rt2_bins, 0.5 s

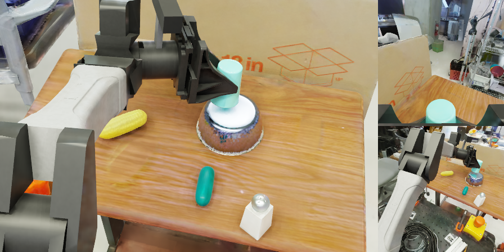R 619 -59 107, 45 -88 -14, -88 -47 12, 41. Camera 80 -147 639, 62 17 -77, 27 -96 0

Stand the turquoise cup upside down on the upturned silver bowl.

0 120 120 117 120 116 143 135
